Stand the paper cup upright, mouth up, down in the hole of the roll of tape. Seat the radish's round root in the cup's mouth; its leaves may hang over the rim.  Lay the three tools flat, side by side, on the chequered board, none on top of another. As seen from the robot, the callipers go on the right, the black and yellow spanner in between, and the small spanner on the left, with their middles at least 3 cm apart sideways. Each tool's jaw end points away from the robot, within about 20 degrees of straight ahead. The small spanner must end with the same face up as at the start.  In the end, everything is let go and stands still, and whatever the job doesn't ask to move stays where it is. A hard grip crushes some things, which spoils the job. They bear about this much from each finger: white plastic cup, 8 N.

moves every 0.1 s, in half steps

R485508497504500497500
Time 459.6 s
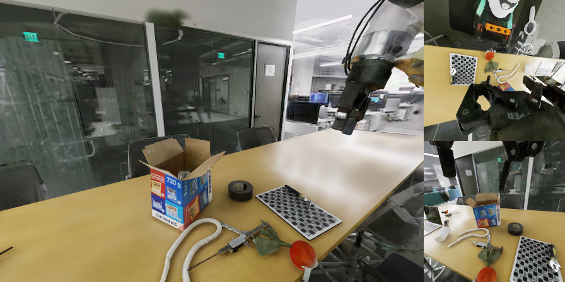C516 R577528352470595490427471439088e630461242

R468518492505498493500
R444530486510496488500
R425538482513496485500
R416544478517496482500
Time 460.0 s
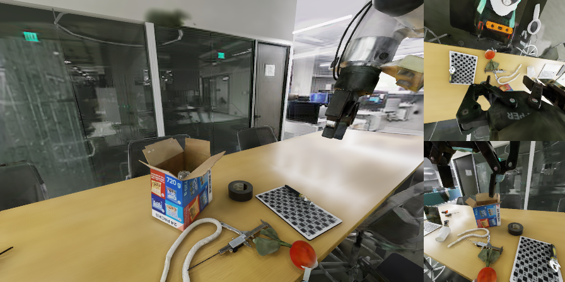C516 R569532351476597494427478436088e629461242

R435534482514498487500
R437534480514498489500
R435534482514498489500
R425538480516498487500
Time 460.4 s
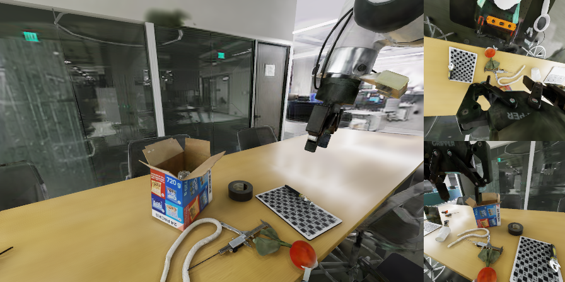C516 R559538348483599500427488433088e628461242

R435532482512500489500
R431536483512498487500
R428538484514498487500
R419544483513498485500
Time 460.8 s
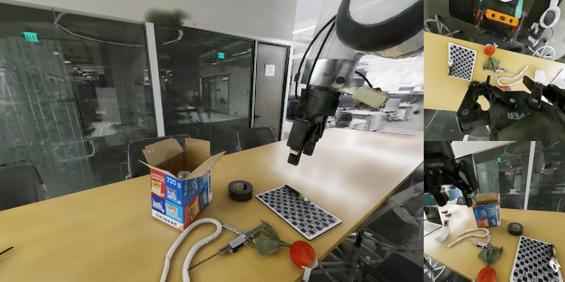C516 R550542345489599506428496431088e626460243

R432538485512498487500
R432538485511498486500
R430540487513498485500
R422542487515496483500
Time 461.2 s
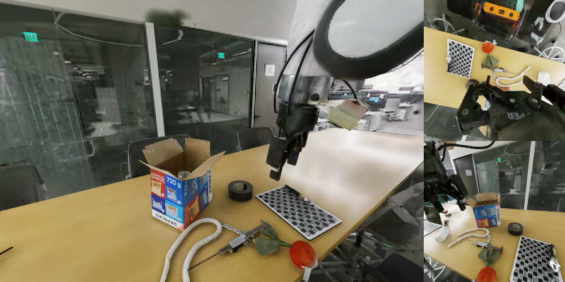C516 R538549342497599513429507430088e621456247

R435534488511496486500
R431534489511496486500
R425534490513498485500
R416538488515498483500
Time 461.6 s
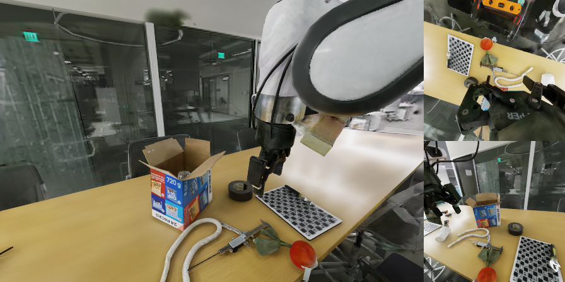C516 R529555339504598520432517429088e614453252

R429532490511498486500
R427536492511498486500
R426538496513498483500
R417542494515498483500
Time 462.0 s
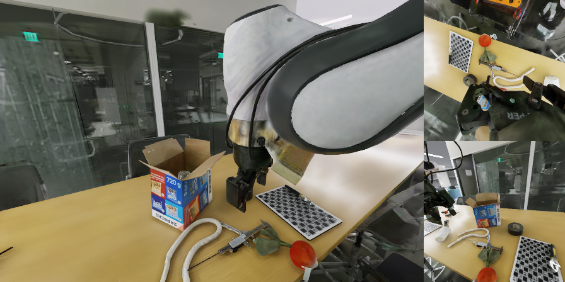C516 R519561335512595527436528429088e605451258

R427536494509498486500
R422538489503496493500
R420540489500496500500
R414544486498494502500
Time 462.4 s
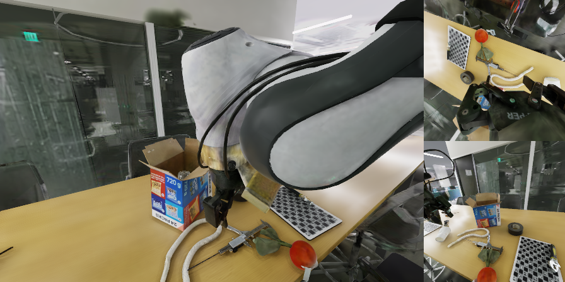C516 R509567332514594531439533428088e596449267

R428538488
R426542484493494505500
R421544483491494508500
R415548480492492510500
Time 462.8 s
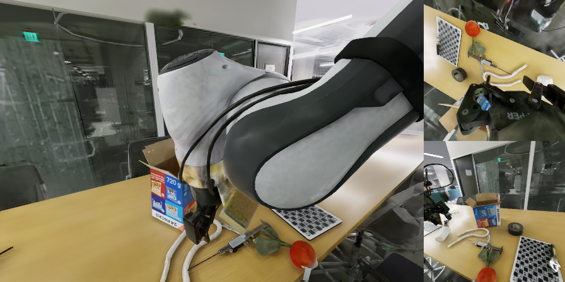C516 R499574329511595530441530425088e589449278

R428540484492494510500
R425542480490494510500
R422544479490494510500
R415548474490492512500
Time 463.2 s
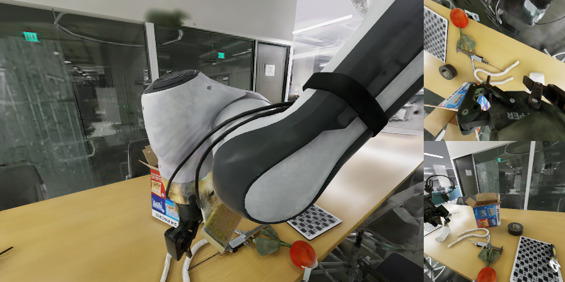C516 R489580325505596526443524421088e584451289

R428542475492494510500
R427546471490494510500
R423548470490492510500
R416552468490492512500
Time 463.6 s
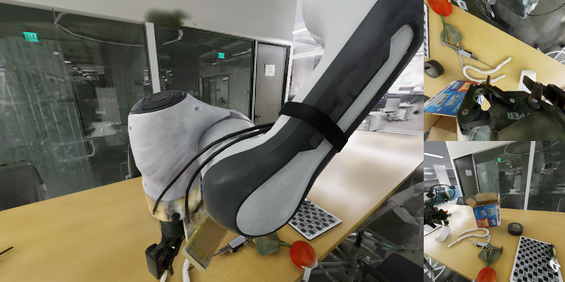C516 R480587321499598522446518418088e577455299

R430544475492494510500
R428548473491494508500
R424548474492492510500
R415552472492492512500
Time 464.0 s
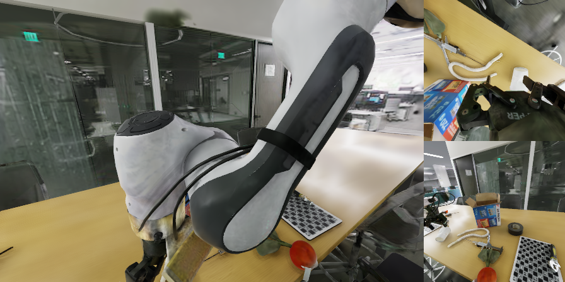C516 R472593317494598518448512415088e571459307

R428546477494494509500
R430546477494494509500
R433542481494494509500
R435538482496494509500
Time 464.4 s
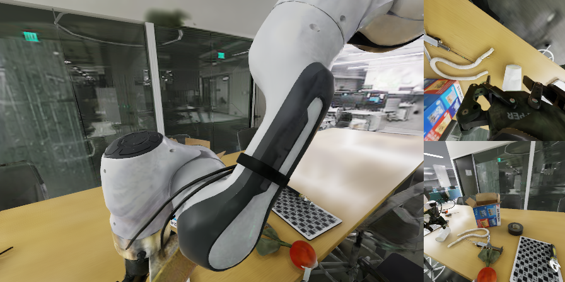C516 R462600312488598513452506413088e564466313

R442534485495496507500
R449530488497496507500
R458522492499498506500
R464518495499498506500
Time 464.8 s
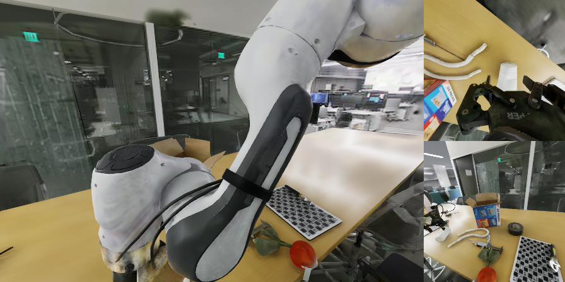C516 R457604309486598510453502412088e559471315

R469514496
R471512498
R473510499501498504500
R473510497
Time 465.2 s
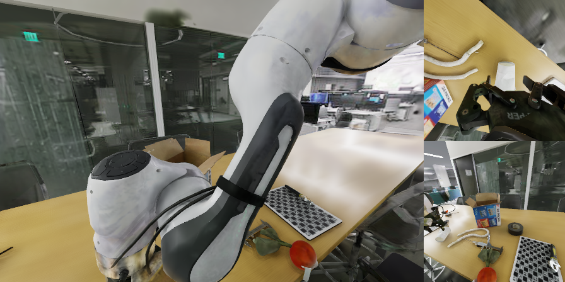C516 R454606308484598509454501411088e557473316

R473510499
R478508500
R482506503
R487502505
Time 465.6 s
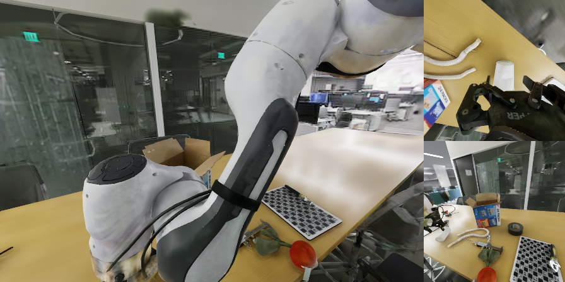C516 R452608307484598508455500411088e556475316

R489500506
R489500506
R491500504
R494500501
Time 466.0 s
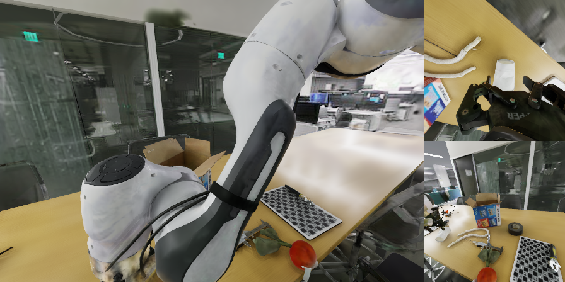C516 R451608308483598509455501411088e555475316

hold
hold
hold
hold
R496514501498498502495
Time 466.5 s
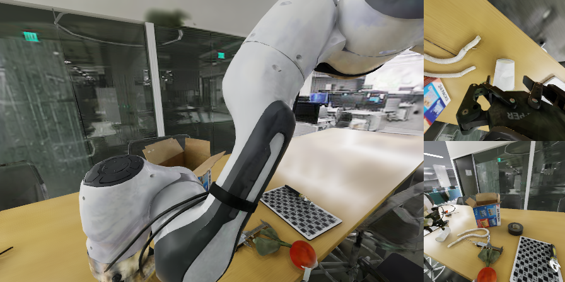C516 R450608308483598509455501411088e554476316

R492528502498498502495
R488550502498498500495
R484564501
R478572500
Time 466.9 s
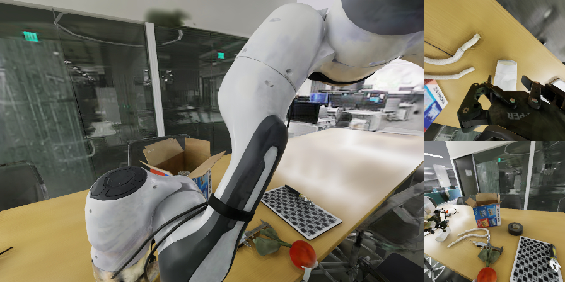C516 R450614309482598509456500410083e551479317

R474576501
R472576501
R470572504
R476552503
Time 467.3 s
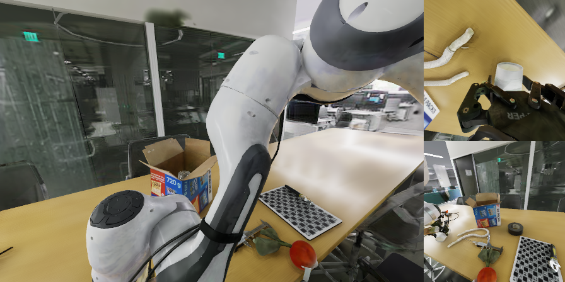C516 R447625309483598509456500410083e546487318

R473534505
R469520508
R466506513
R468502514
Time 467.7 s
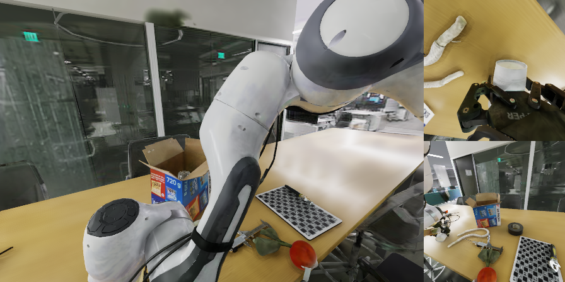C516 R443628310482598508455499411083e543491318

R478500511
R482500510
R485500509
R485500509
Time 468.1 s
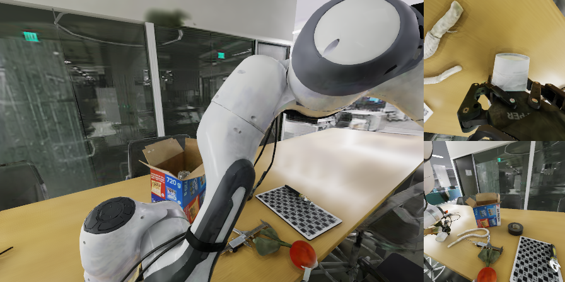C516 R440628312480598509455499411083e542493319

R491500506
R491500504
R489498504
R489498504
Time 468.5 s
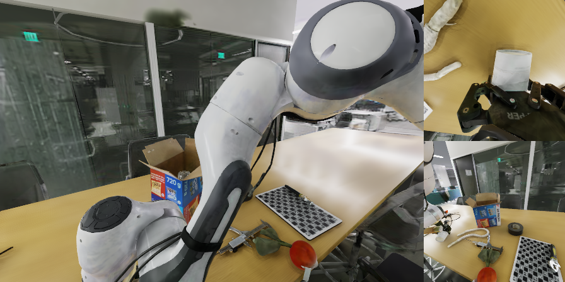C516 R437628313480598509455499411083e541494319

R492498502
hold
hold
R503500495
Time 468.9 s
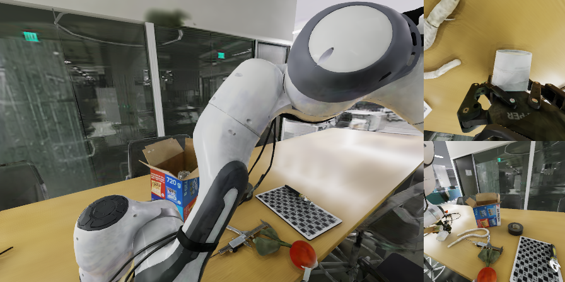C516 R437628314481598509455500411083e541495319

R503498495
hold
hold
hold
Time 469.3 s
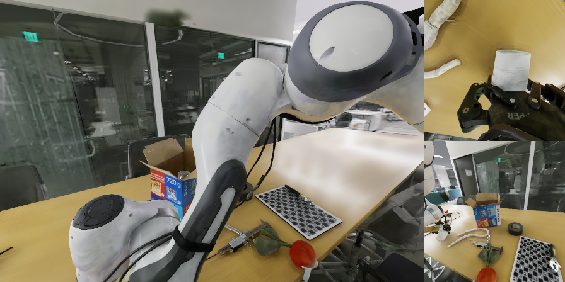C516 R437628313482598509456500410083e541495319

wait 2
R493488507502500508500
R486476511505500515500
R478454512512500528500
R479438516520502539500
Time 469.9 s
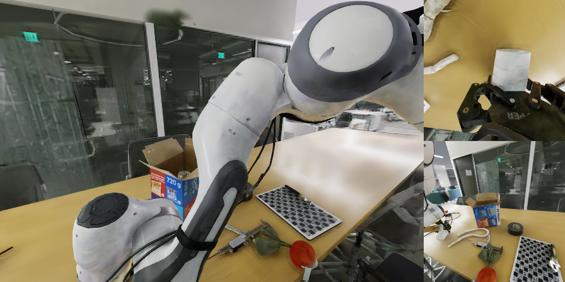C516 R434627313477597509456498410083e541495319

R496430519525504542500
R512424518525506542500
R537432533520512531500
R559442550516520521500
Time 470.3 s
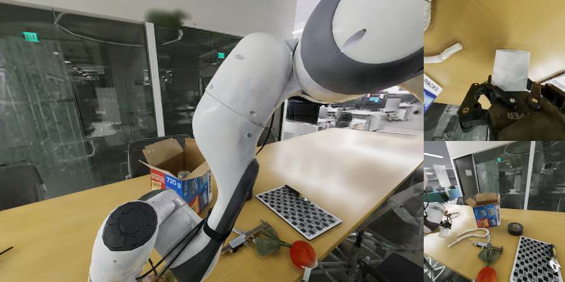C516 R432619319458587524454502411083e540488309

R566454554511522512500
R575462559508524511500
R579470562508524509500
R584474567510526508500
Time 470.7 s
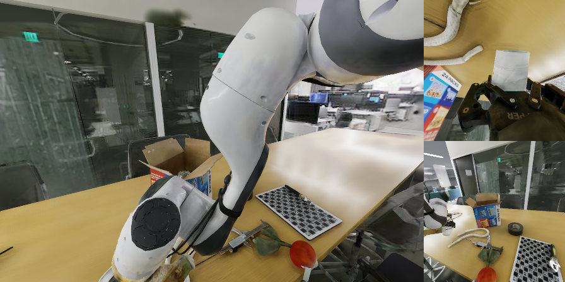C516 R439616330457584534444504417083e543482307

R573476551509522506500
R573474551509522506500
R574474555509522506500
R580474564512524508500
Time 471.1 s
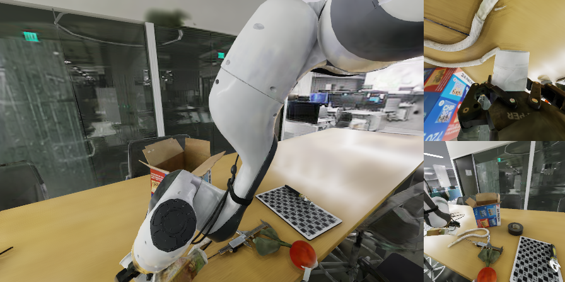C516 R447615340459580544435508425083e545479306

R571476551507520507500
R574476553507520507500
R576474556508522509500
R582474565510524508500
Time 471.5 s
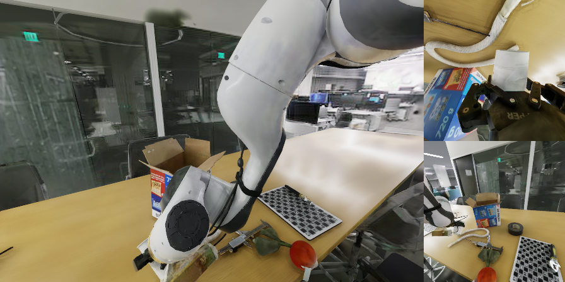C516 R455613350462576553426510433083e548476307

R573476551507518507500
R573476551507518507500
R576476554508520509500
R579476562510524510500
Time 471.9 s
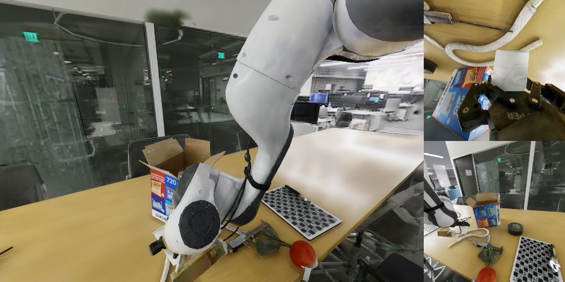C516 R462612358466572560420512441083e550475307

R571478549508518509500
R571478549508518509500
R572476553508520509500
R577476560508522511500
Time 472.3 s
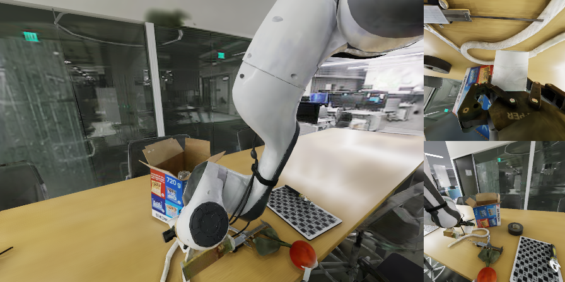C516 R471610370472567569413513452083e552473309

R568478548506518509500
R569478550506518509500
R572476555508520509500
R575474563510522510500
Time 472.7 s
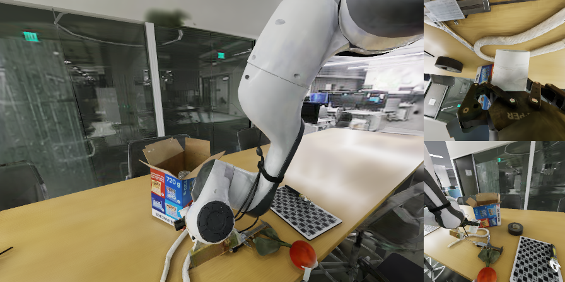C516 R479609380478562575408513463083e554473310

R565478548508518509500
R565478548508518509500
R567478552508520509500
R573478559510522508500
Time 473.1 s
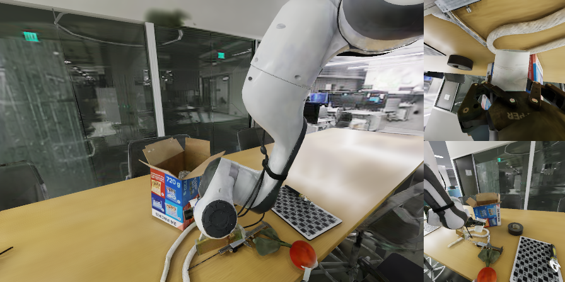C516 R487606389485556581404513474083e555473311

R564482547507518507500
R566484548507520507500
R567484550507522507500
R572484557509526506500
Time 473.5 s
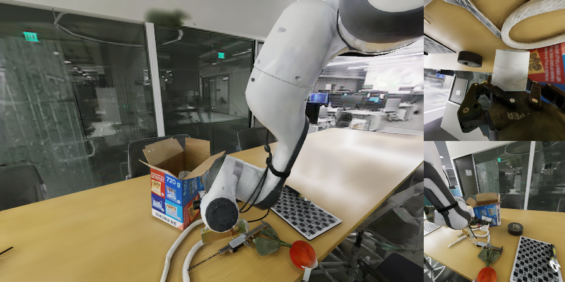C516 R495604399493551586402513485083e556473313

R562490547507522507500
R561492549507522507500
R562494555510524508500
R566494565510526508500
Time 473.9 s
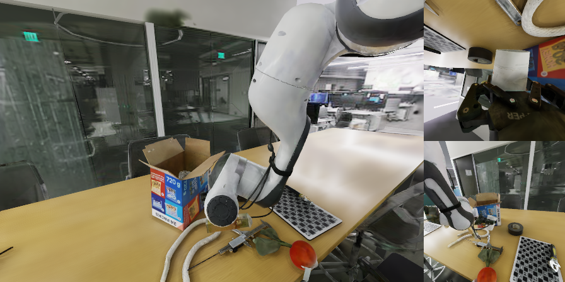C516 R503601406502546589401512496083e556473314

R552498555507520507500e507512527
R552498559507520507500e508514529
R553496563510522508500
R558496566510526508500
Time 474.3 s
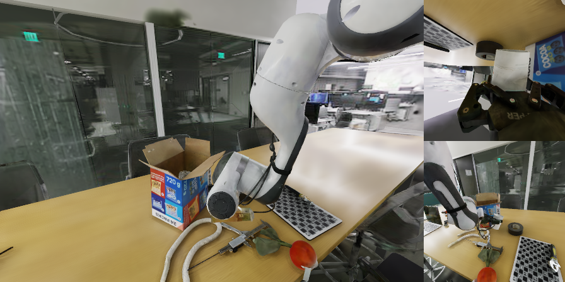C516 R513598418513539591401511510083e557475318

R545500552508520509500
R544500557510520508500
R549498562512522508500
R557496570512526508500
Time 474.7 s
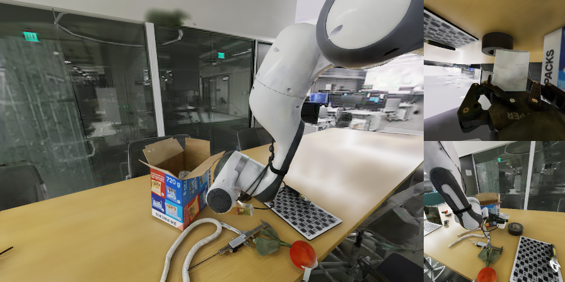C516 R520597425522534591402509520083e557477321

R546498560510520508500
R542502559510518508500
R537504556510518508500
R534506550510518508500e502528532
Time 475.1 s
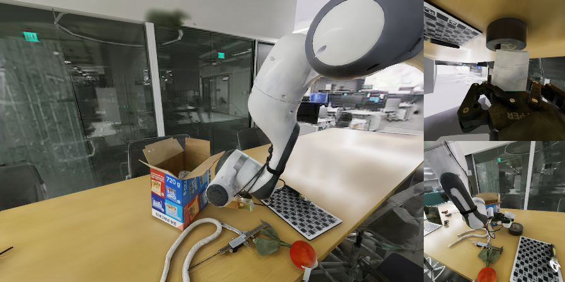C516 R528595435532529590406505532083e556481325

R529508545507514507500e502528530
R524510538505512507500
R516510528504508507500
R509510523504506507500
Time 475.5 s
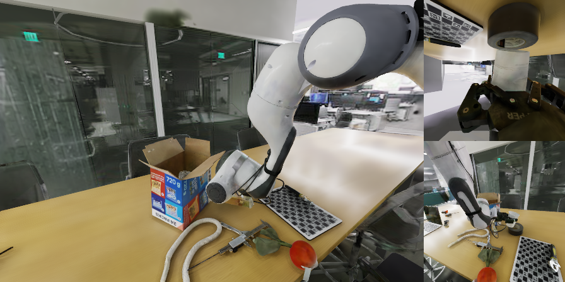C516 R532596440538526589408504538083e556484328

R505510517504506507500
R505512517503506506500
R507514517503506506500
R508514519503506506500
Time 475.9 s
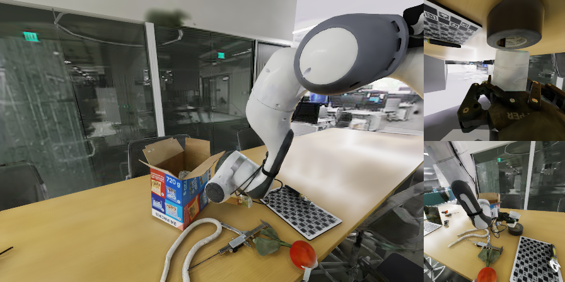C516 R533596443540525588409503541083e556486329

R508514519503506506500
R505510515503504506500
R502508512501502506500
R502506508501500506500
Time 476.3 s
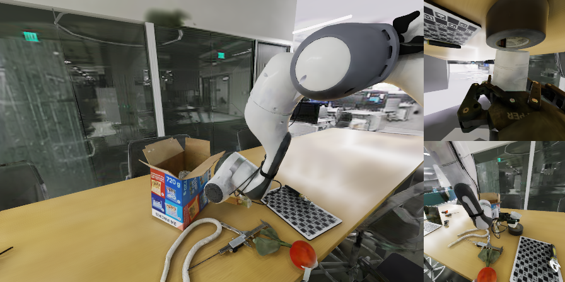C516 R534597444542524587410502543083e555488331

R501506504
R501504504
R500504502
R498504502
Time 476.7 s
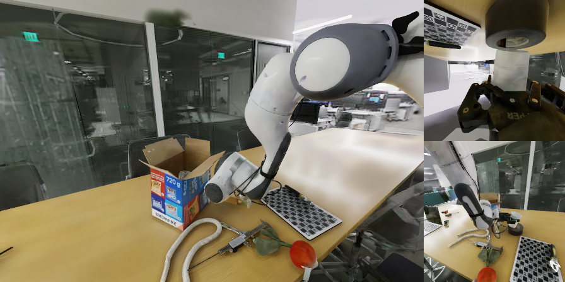C516 R534597444542524587410501543083e555488331

R498504502
R498504502
R496504503
R496504501
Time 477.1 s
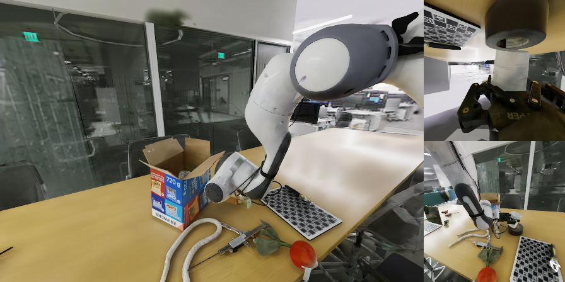C516 R534598445542525587410500543083e555488331

R496502501
hold
hold
hold
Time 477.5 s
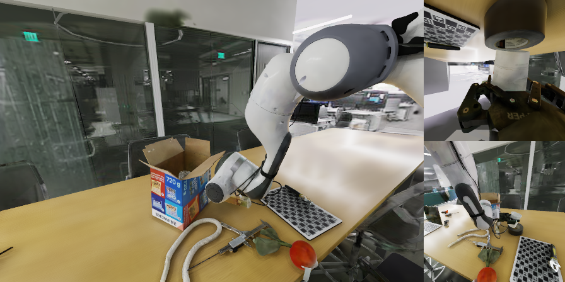C516 R534598445541525588410500543083e555489331

hold
hold
R503496516509500496500
R508492529518500490500
R509502535524500487500
